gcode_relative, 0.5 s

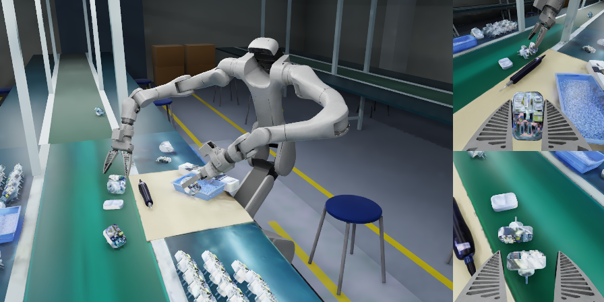R 339 -500 67, 49 18 -85, 45 -89 7, 104. L 285 -55 130, 15 -77 -62, -98 -18 -2, 61. Base. Camera 1379 1071 840, -72 -61 -34, -65 76 0

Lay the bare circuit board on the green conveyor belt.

T1 G91 G1 X-16.5 Y2.9 Z41.9 A-1.4 B0.4 C3.3 S87.0
T2 G91 G1 X-45.6 Y-36.5 Z-0.6 A4.0 B0.9 C-3.5 S54.2
